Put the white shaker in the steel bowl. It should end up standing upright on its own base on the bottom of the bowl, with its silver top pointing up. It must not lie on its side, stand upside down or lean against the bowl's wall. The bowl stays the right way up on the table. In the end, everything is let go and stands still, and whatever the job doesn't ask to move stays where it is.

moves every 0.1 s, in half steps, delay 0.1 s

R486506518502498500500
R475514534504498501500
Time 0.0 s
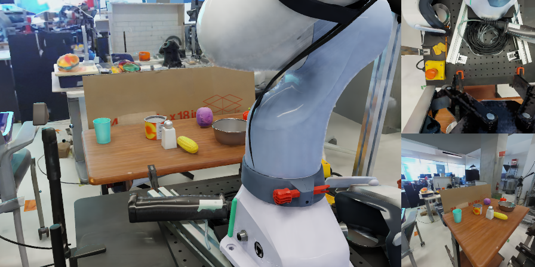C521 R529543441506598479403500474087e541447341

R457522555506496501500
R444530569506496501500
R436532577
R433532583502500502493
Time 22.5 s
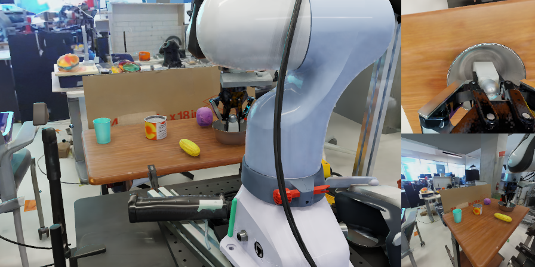C521 R523604517500600500402500479031e525456436

R500498498500500500525
R500496500500500498518
R499494504502500498510
R499494504
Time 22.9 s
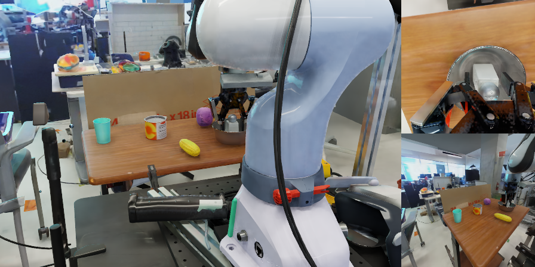C521 R523605516500600499402500479056e525456436

R500494502
R500496500
hold
hold
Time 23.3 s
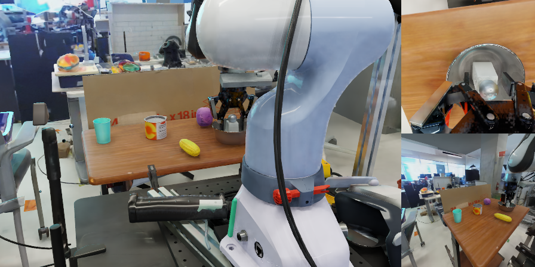C521 R523604517500600500402500479056e525455436

hold
R504500501
R504500501
R504478501
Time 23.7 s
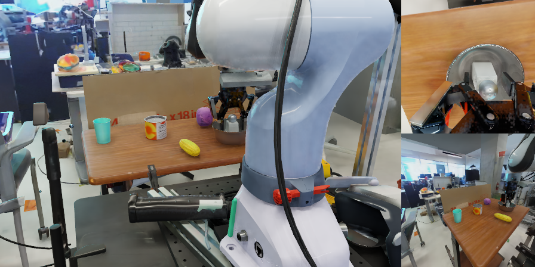C521 R523604516500600500402501479056e525455435

R502454500
R500418500
R499390494
R498384487
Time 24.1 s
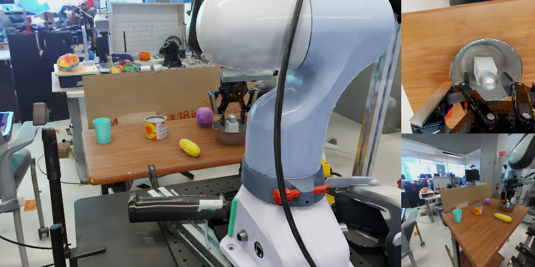C521 R523597519501600503402502479056e525452431

R499390484494502501500
R499426482494502501500
R501462482494500501500
R501490484492500500500
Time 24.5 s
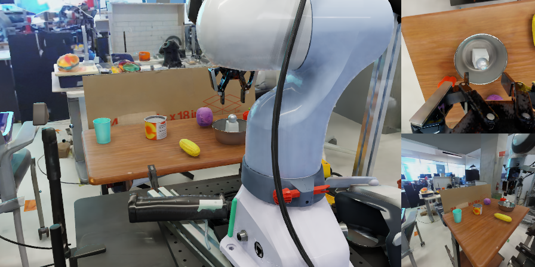C521 R523582518500600503402501480056e526446424

R501504486492500498500
R500504490492500498500
R502504492494500499500
hold
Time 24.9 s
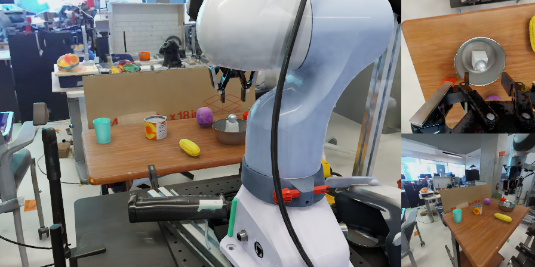C521 R523583517501600501402501479056e527446422

hold
hold
R499498506
R499498506
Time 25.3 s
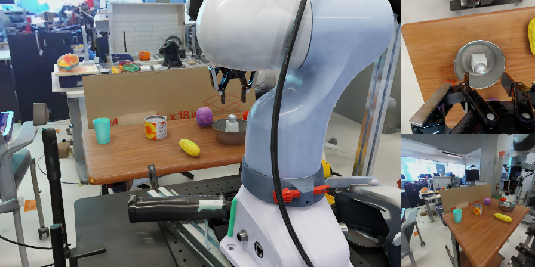C521 R523583516501600500402501479056e527446422

R499500506
R499502504
R499502504
R500504502
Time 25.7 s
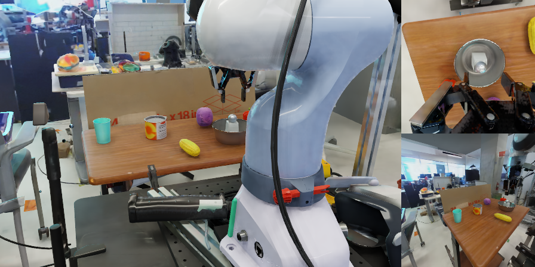C521 R523582516501600500402501480056e527446422

R500504502
R500504502
hold
hold
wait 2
